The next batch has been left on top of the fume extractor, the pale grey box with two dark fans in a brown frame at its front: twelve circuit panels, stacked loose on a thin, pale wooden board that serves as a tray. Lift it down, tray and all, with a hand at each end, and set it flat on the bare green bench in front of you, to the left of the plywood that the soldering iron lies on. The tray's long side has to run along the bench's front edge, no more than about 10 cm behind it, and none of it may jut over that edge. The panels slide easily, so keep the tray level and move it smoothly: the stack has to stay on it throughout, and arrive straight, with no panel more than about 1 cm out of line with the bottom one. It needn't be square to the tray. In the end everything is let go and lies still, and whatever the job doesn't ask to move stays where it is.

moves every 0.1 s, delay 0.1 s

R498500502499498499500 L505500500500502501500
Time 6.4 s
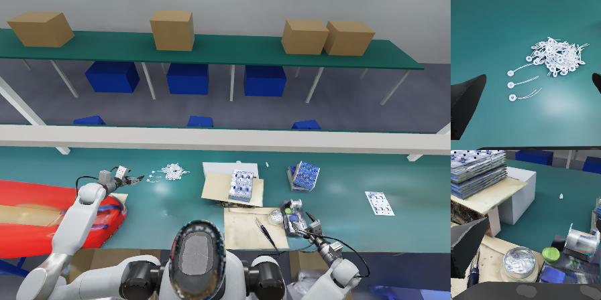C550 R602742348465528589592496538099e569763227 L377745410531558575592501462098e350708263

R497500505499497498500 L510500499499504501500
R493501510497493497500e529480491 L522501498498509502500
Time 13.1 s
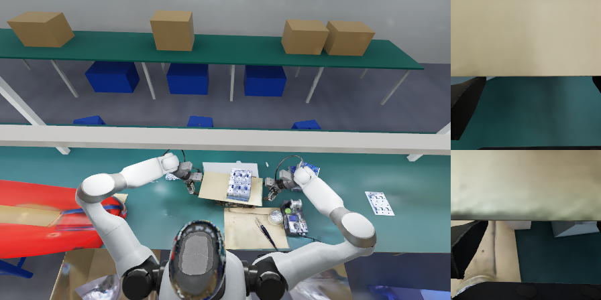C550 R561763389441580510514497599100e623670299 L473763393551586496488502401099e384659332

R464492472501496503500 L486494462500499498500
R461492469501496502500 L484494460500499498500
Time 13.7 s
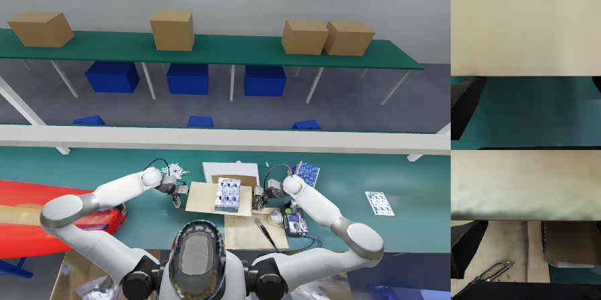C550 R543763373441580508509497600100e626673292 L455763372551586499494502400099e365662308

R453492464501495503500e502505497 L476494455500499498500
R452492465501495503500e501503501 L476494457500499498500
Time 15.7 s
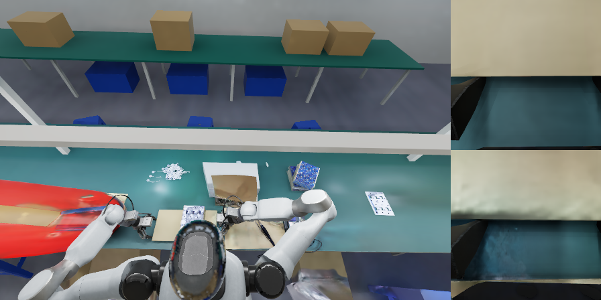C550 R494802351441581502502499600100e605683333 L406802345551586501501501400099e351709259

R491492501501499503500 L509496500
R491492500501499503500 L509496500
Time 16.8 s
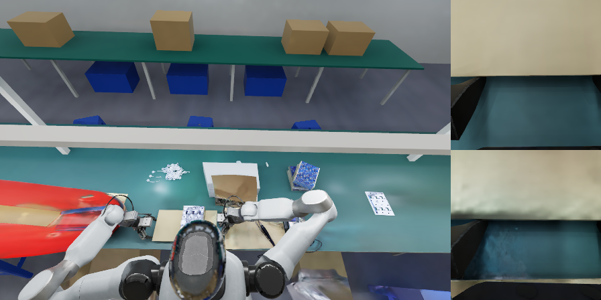C550 R495802351440580502501499600100e606683332 L406802345552585501500501400098e351709259

R499497501 L501498501
R500498502 L501498501
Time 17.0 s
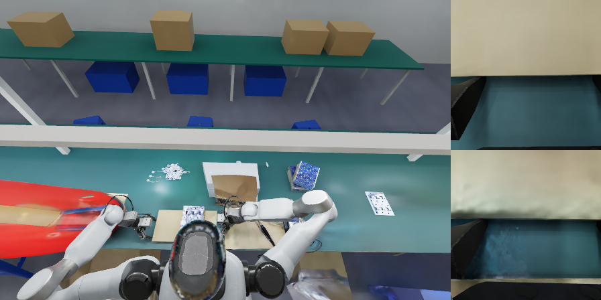C550 R495802351439579502501499600100e606683332 L406802345553585501500501400098e351708259

R499498501 L500499501
R500498501 L500499501
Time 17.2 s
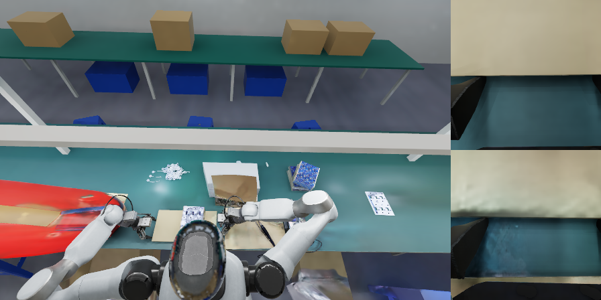C550 R495802351439579502501499600100e606683332 L405802345553585501500501400098e351708259

R501499501 L499499501
R503500501 L499499500
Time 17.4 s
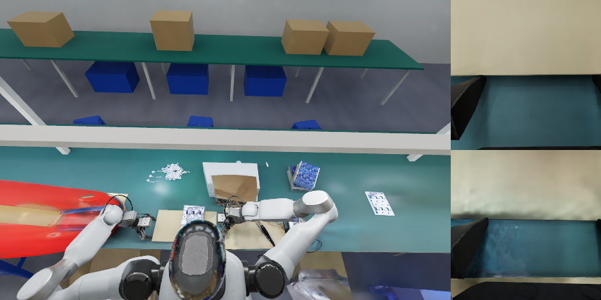C550 R495801351438579502501498600100e606683332 L405802345553585501500501400098e351708259

R504500501 L498499500
R506500501 L497498501
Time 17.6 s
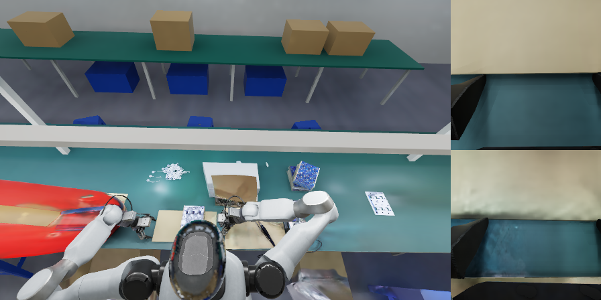C550 R495801351438578502501498600100e607683331 L405802345553585501500501400098e351708259

R507499501 L496499500
R509492501 L493492500499499500500
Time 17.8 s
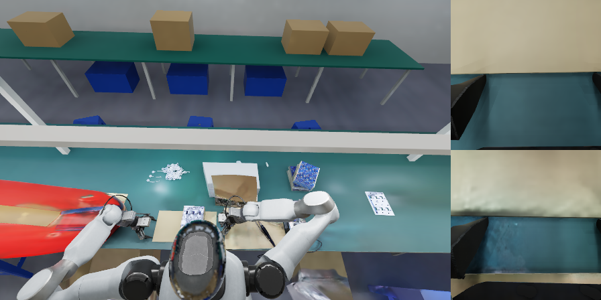C550 R496801352438578502501498600100e607683331 L404802345553585501499502400098e351708259

R511485500 L491485500499498500500e503506491
R511477501 L490476502500496500500
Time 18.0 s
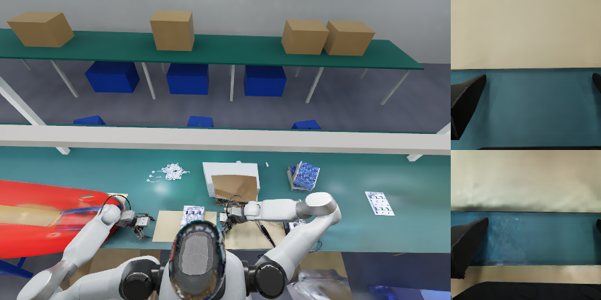C550 R498799352438578502501498600100e609681328 L402800345553585500500501400098e351710257

R511472500 L491471500500494500500
R510469501 L492469501501494500500
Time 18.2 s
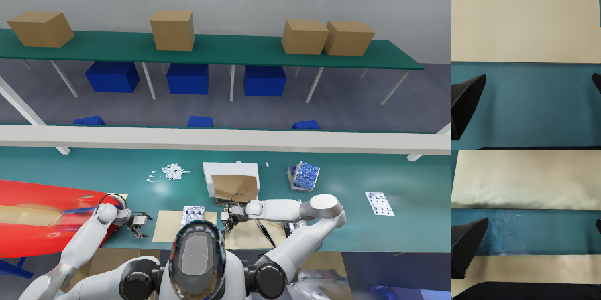C550 R499796352438579502501498600100e611679326 L400796345553585501502500400098e352711255

R510470501 L493470501501495500500e504500487
R508477500 L494477501501496500500e501492492
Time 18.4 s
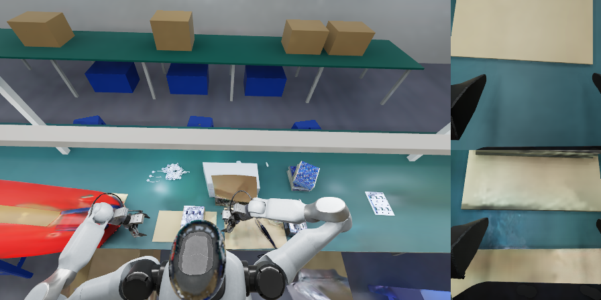C550 R502788352438579502500498600100e614676320 L398789345553585505508501400098e354714251

R505484500 L496484500500497500500
R503493499 L499493499
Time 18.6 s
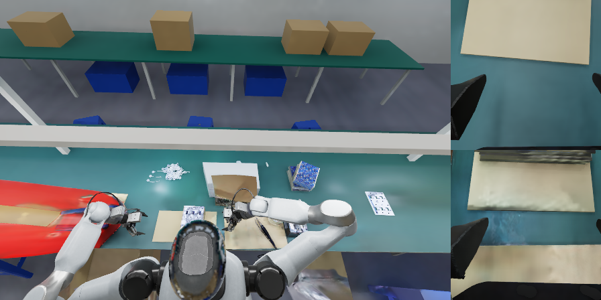C550 R503784352438578502500498600100e616674317 L397784345552585507510501401098e354713249

R502498500e503503496 L501498499
hold
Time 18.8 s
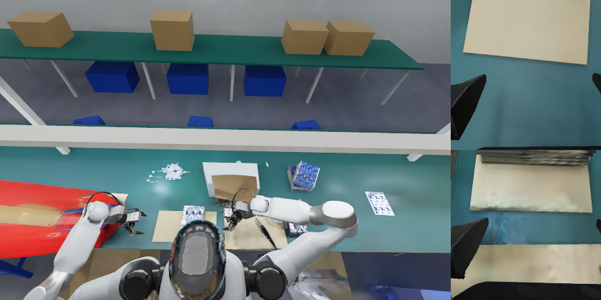C550 R504783352438578502501498600100e616674315 L396783345552585507511501401098e354713249

hold
hold
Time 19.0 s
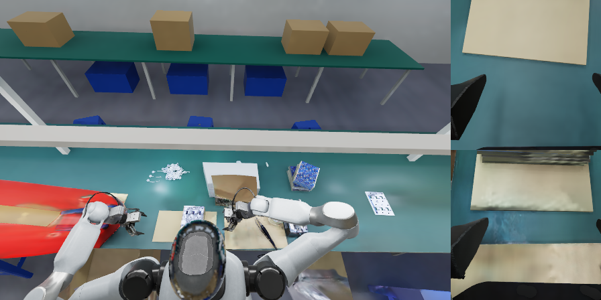C550 R504783352438578502501498600100e617674315 L396783345553585507511501401098e354713249

hold
L502497506501503501500
L503494512501507501500
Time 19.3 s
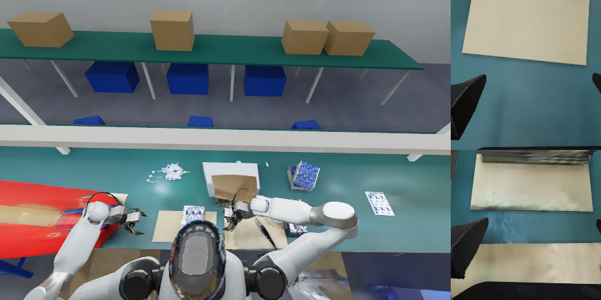C550 R504783352438579502501498600100e617674315 L397783345552585506511501401098e354712250

L510491525503514503500
L516490535504519505500
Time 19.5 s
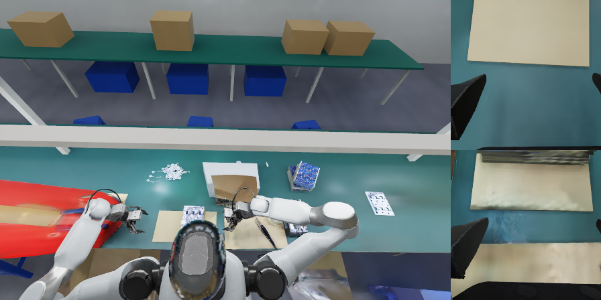C550 R504783352438579502501498600100e617674315 L398782348552585504503502400098e352708255

L526491543504525506500e489440579
L532494546504528507500
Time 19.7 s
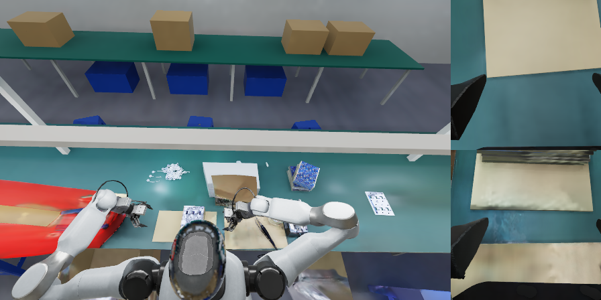C550 R504783352438579502501498600100e617674315 L403779356549587499488506401098e350699269

L540500546505532508500
L543502546506535508500
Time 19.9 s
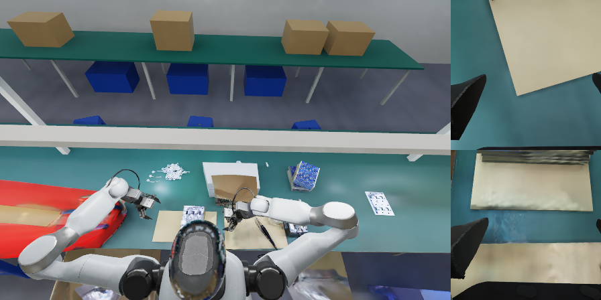C550 R504783352438579502501498600100e617674315 L412778365544590492466508406098e351686288

L547506542506537508500e540461591
L549508539507537509500e548472582
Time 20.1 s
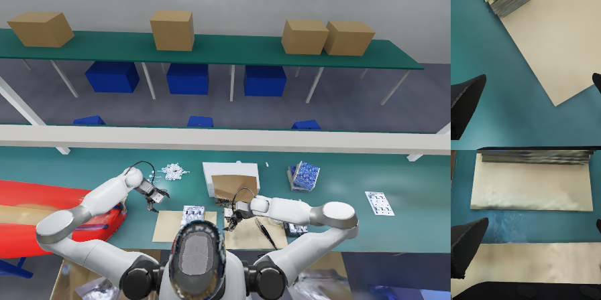C550 R504783352438579502501498600100e617674315 L422778374536592486442510419098e359678307

L549512524506536509500
L551514515506535508500
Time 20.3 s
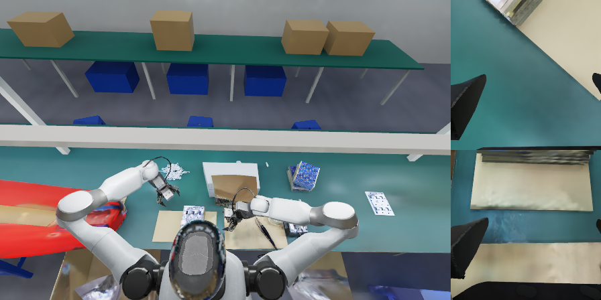C550 R504783352438579502501498600100e617674315 L433780380525595482421509439098e369672322

L550515507506533507500
L548514503505531506500
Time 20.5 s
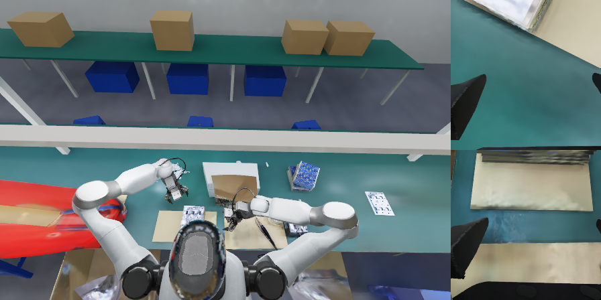C550 R504783352438579502501498600100e617674315 L443783382515597482408507461098e378671333

L540514498504527505500
L536513496503523505500
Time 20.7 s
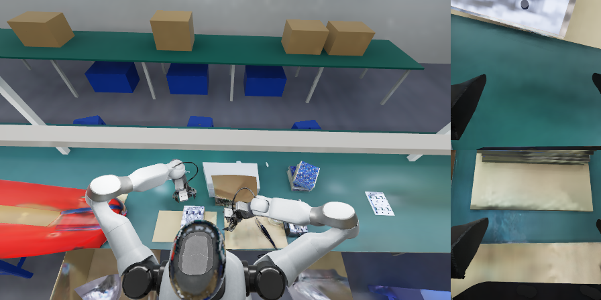C550 R504783352438579502501498600100e617674315 L452786382507598483402504482098e387671340

L524510492502515503500
L518507489502510502500e509506508
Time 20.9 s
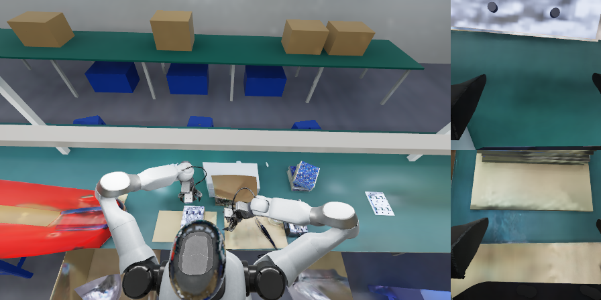C550 R504783352438579502501498600100e617674315 L457788381502599485400501494098e392672343

L506504491501505501500
L504503491
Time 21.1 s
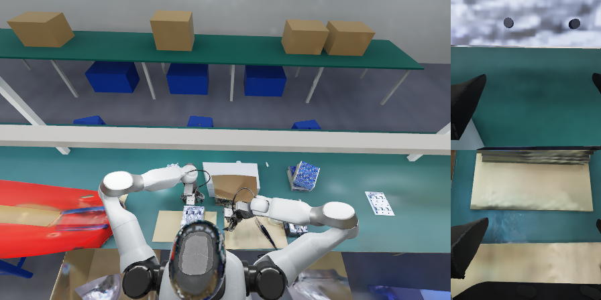C550 R504783352438579502501498600100e617674315 L461790378499599486400500502098e394673345

L500501497
hold
